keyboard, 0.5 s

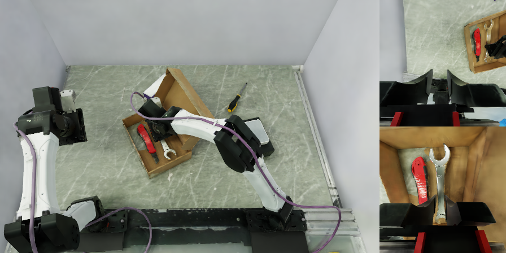R -111 924 518, -25 85 46, 89 1 46, 21. L -354 743 404, -9 87 49, 98 -1 20, 40. Camera 958, 1 85 52, 100 -1 0

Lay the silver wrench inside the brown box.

R> f1 w1 x21 L> x1
